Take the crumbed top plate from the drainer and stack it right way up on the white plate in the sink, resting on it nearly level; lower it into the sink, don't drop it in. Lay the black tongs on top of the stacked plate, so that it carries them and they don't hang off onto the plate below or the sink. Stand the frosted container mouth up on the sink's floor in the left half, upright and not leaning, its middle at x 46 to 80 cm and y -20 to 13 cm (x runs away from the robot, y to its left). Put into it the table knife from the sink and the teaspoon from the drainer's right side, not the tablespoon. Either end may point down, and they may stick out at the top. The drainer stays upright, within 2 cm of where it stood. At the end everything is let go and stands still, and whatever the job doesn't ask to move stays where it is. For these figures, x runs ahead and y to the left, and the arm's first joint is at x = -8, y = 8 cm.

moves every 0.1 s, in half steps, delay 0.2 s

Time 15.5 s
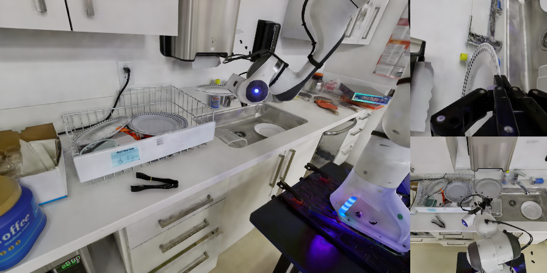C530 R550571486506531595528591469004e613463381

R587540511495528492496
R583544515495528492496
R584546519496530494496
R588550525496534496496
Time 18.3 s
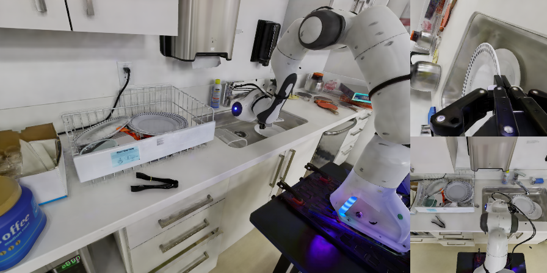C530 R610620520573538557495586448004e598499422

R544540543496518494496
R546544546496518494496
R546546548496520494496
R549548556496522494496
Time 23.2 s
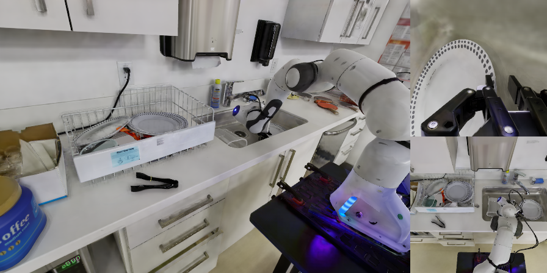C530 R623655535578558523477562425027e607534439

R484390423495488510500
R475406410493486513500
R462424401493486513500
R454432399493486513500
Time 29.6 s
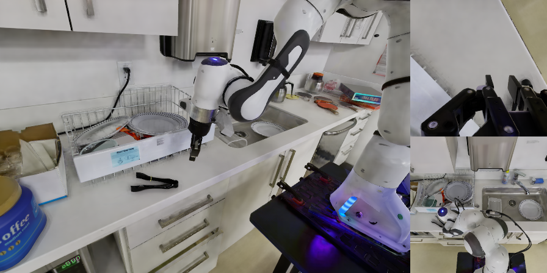C530 R497610398487599509501509400027e597473391

R428518448495488516500
R423520446495488516500
R421522446495488516500
R426526448495488516500
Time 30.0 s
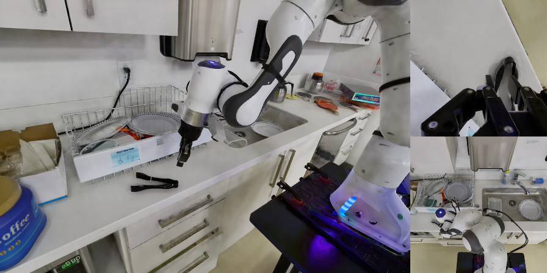C530 R486610389477597502506503400027e592477393

R432526453497488514500
R443524462497490512500
R456530473501494508500
R467534483502496506500
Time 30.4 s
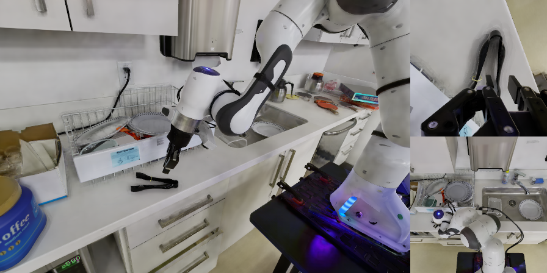C530 R476612381469595496511500401027e586482395

R477538490
R481536491
R485530493
R487526493
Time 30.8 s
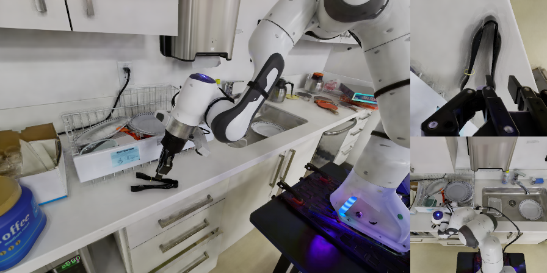C530 R471615377465594494513498401027e582486395

R487524493504498500500
R489524493
R490522495
R494520498
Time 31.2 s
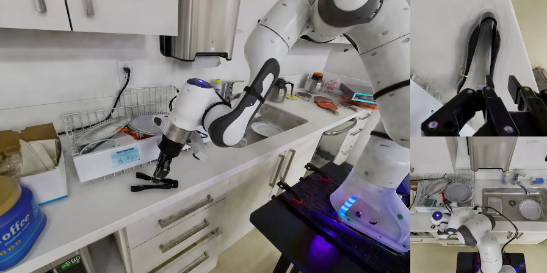C530 R469618376465593493514498401027e580489395

R496516500506498502500
R498512502506498502500
R500510502506498500500
R502508500506500500500
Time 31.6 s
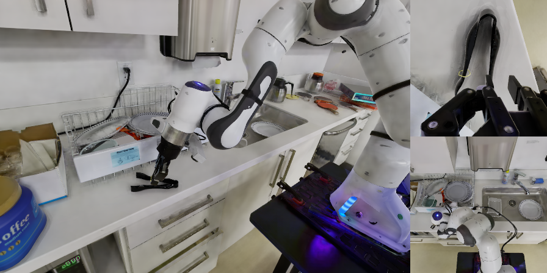C530 R468620376465593492514497401027e578491395

R502506500506500500500
R502506500
hold
hold
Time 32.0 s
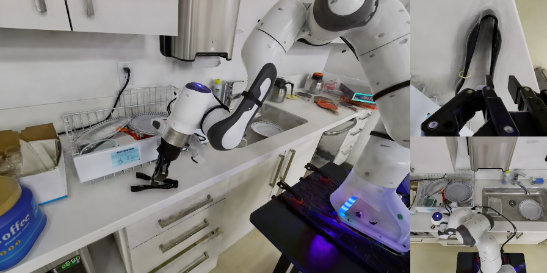C530 R468621375464593494514499401027e578491394

hold
R502498504
hold
hold
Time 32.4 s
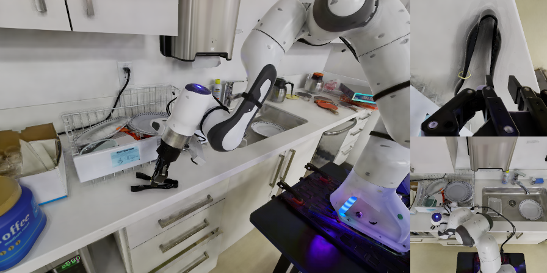C530 R468621376464593495514500401027e577491394

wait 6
R500508502
R496520502
R494530504
R490540503
R486548499
R482552497
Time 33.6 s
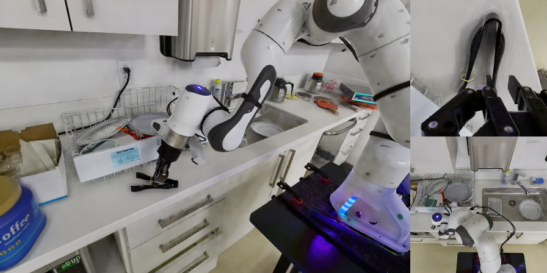C530 R468622377465594496514501401027e577491394

R482542495
R484530495
R484520495498500500472
R486514497498500500472
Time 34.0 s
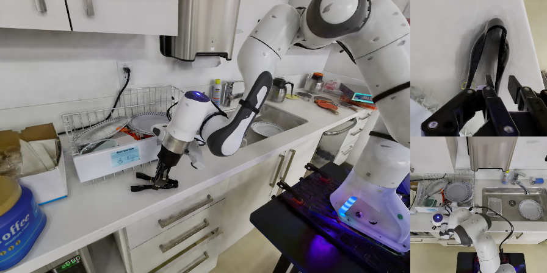C530 R468627377465594496514501401027e575494393

R488514497498500500476
R490514497498500500485
R492514495498498500493
R496514496500498498493
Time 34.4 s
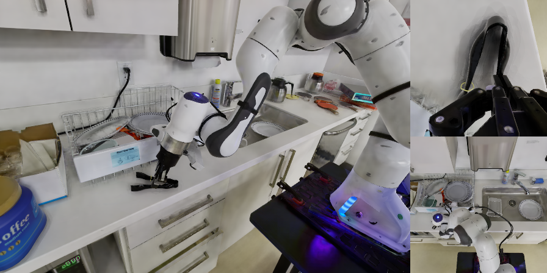C530 R467627377465593496514501401007e574495394

R506486498500498498493
R516458499
R535420507
R556388520
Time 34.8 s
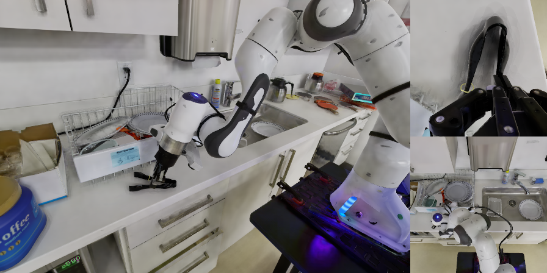C530 R466627377464593495514500401006e574495394

R562402525504500494493
R562430521506500494493
R557464511505498492493
R548484500503498492493
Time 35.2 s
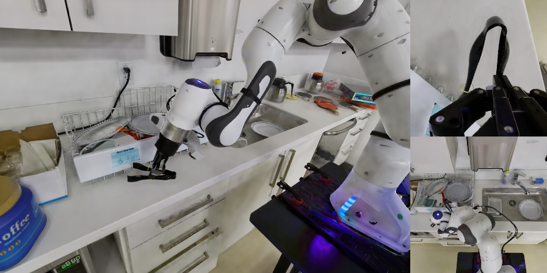C530 R466616378462592493513498401006e579490396

R540490499503498492493
R536488501504498494493
R528486504504498494493
R521486506
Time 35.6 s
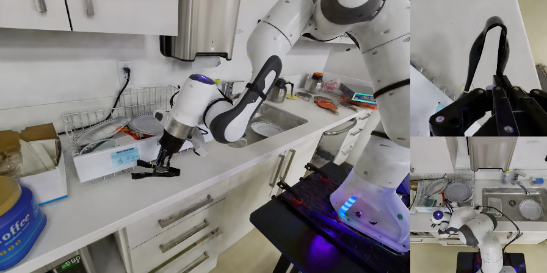C530 R469615378463593494514499401006e582487396

R512490505
R504496502
hold
R496504498
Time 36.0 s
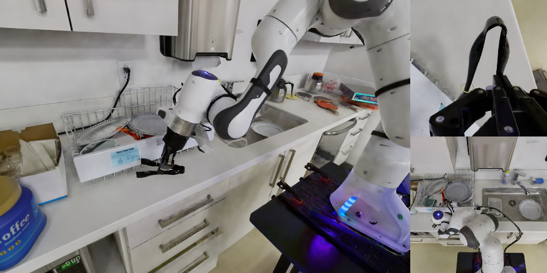C530 R473612379466594495514500401006e584484395

R494504498
R492504499
R492504499
R492504499
R492504499
R492504499
R492504499
R492504499
R492502499
R494502498
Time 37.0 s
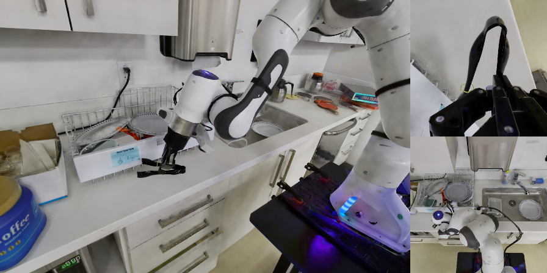C530 R473612379466594495514500401006e584484395

R496500498
hold
hold
hold
